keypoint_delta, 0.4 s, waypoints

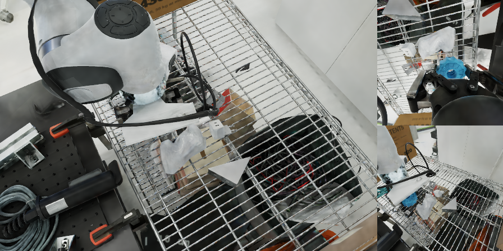R -80 636 298, 2 100 1, -94 3 -35, 82. Camera 703, 0 91 42, 100 0 0

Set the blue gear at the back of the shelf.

R489468496458504481532498510
